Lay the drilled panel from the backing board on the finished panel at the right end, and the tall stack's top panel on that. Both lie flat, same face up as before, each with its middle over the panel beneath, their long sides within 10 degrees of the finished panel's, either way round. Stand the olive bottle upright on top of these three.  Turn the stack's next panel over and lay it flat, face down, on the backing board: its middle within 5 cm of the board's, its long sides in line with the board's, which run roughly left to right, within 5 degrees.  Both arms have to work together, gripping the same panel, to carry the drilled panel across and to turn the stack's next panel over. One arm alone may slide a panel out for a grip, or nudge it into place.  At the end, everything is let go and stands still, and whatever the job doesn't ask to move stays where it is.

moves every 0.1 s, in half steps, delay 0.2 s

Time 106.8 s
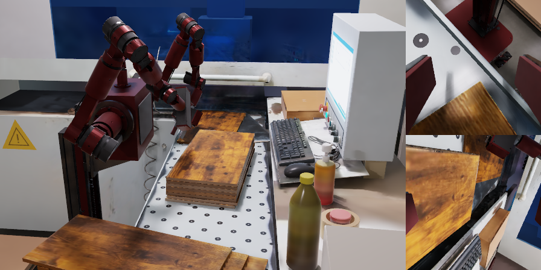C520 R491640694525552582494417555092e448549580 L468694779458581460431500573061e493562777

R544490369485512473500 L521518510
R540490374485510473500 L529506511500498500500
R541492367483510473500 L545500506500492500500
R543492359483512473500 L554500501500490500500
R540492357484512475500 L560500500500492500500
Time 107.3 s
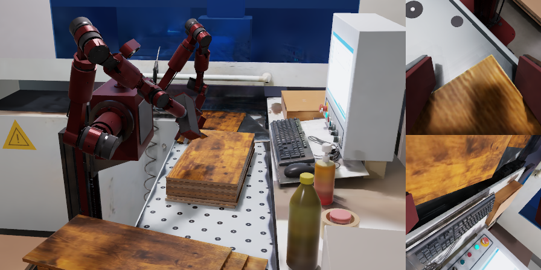C520 R503638658547555569481430569092e424548564 L474700781458581459430500572061e501569780

R538492356482512478500 L560500500500492500500
R536494358484510479500 L558500500
R536494354484510481500 L560500500500496500500
R532496354484510483500 L560502498500496500500
R530496356485510485500 L560500498500496500500
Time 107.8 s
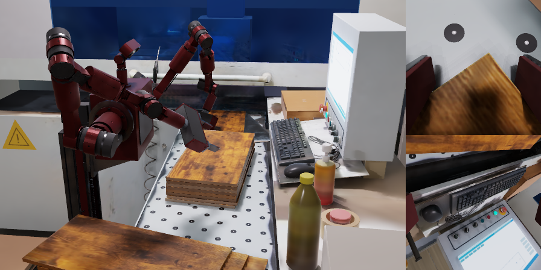C520 R513637619565553554475447581092e406556547 L489700780461581456425499566062e503571780

R530496354485510487500 L560500500500496498500
R528496353483510490500e452592424 L560502500500496498500
R524496355485510491500e459598430 L558502498500496500500
R520498359485508491500 L556500499500496500500
R520500357485508493500 L542500500
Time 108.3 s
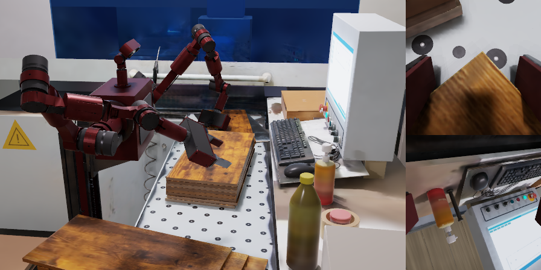C520 R521636580575552540477465591092e393575530 L506700780463581455422499562062e506575780

R520500357485508495500 L526500499
R520500355485510495500 L512500499
R520500353485510495500
R520500353485508495500
R522502351485508495500
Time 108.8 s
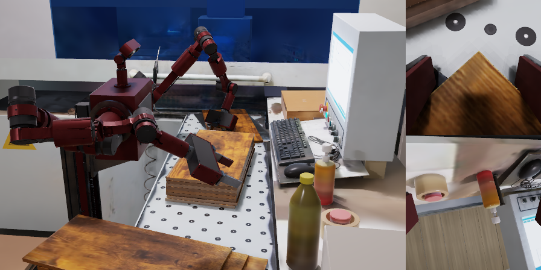C520 R527635541581552526482480596092e389593519 L514700780464581454421499561062e508578780

R521502361485508495500
R517502368487508495500
R517504386489508495500
R517506408490506497500
R532516437494504499500
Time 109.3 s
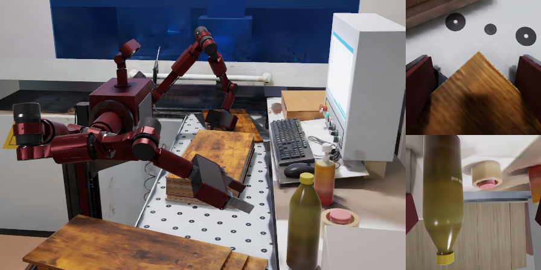C520 R532635503585551512489495599092e394602515 L514700780464581454421499561062e508578780

R546528461496504500500
R551534483
R550536499
R537524504
R520514502
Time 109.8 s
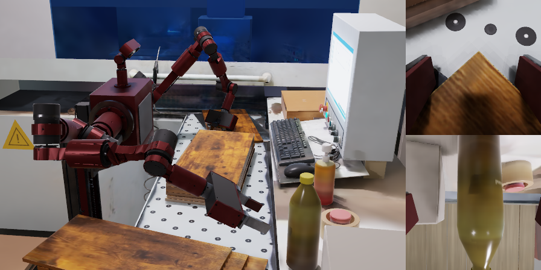C520 R542641490586550507492499600092e405601514 L514700780464581454421499561062e508578780

R510508499
R504502500
R500500500
Re498508496
hold
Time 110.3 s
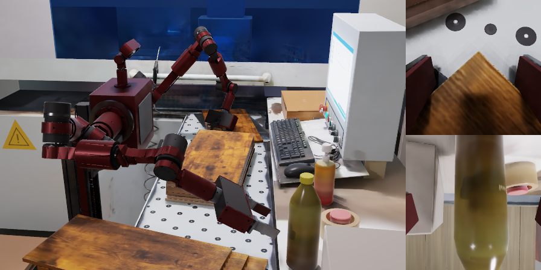C520 R547644491586551507492499600092e410601514 L514700780464581454421499561062e508578780

hold
hold
hold
hold
R506504503 L510500499500498500500
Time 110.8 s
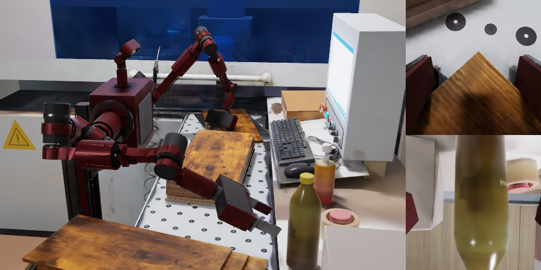C520 R547642490586550507492500600092e410601514 L514700780464581454421499561062e508578780

R515508505 L520500500
R529516509 L536500498500496500500
R539522512 L548500495500494500500
R543526510 L552502495500492500500
R545528508 L552500495498490500500
R547530507 L540500496498492500500
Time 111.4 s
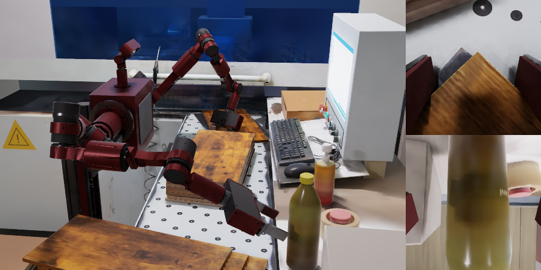C520 R553647492586551507492499600092e416601515 L523700780466581453419499558062e510580781

R549530505 L526502497500494500500
R547528505 L510494495
R545528506 L499486492
R532522503 L491472487
R520514502 L488456481
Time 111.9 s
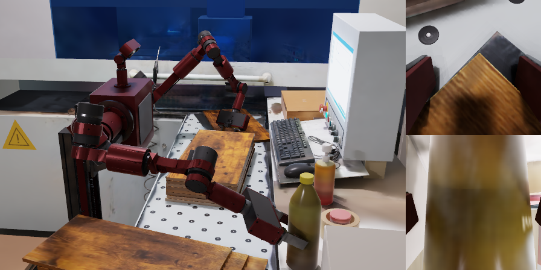C520 R566654494586551507492499600092e429602516 L530700779469581450416500553062e511582782

R510506503500500500469 L495434490
R502502502500500500469 L500416502
R498496500500500500460 L505400508
R498490500500500500460 L505390510
R498482500500498500460 L505394508
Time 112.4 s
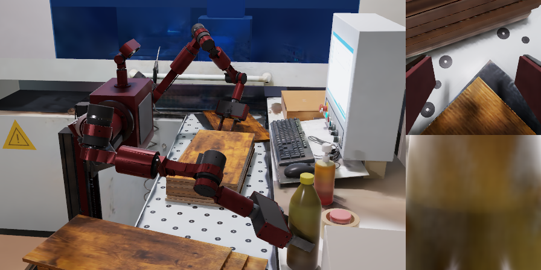C520 R570656494586551507492499600079e434603517 L529683776469581450416500554062e503572780

R498474500 L505400508
R498476500 L503418508
R500484500 L503438506
R500492500 L502458502
R500496500 L500476502
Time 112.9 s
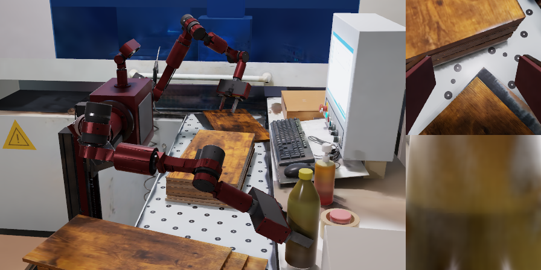C520 R568653494585552508491500600079e433602517 L530658778469581450416501554061e493561781

L500488502
hold
hold
hold
R494498503
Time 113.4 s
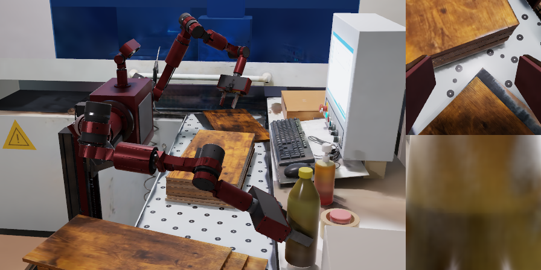C520 R568653494585552508491500600079e432601517 L531654779469581451416501554061e492560782

R484498504
R467498509
R451496515
R432498521500496500490
R416496524
R404496527500496498490
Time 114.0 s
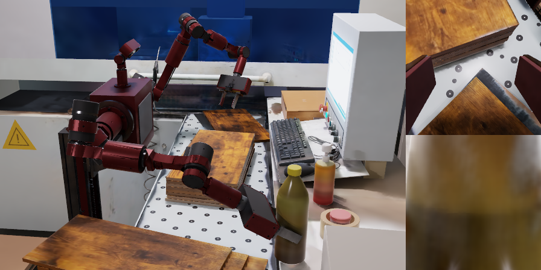C520 R560652498585552509490500600079e423600516 L530654779469581451416500554061e492560782

R398496530
R407498531502496498490
R416504528e407564491
R426506523500496500490e417572494
R432502523
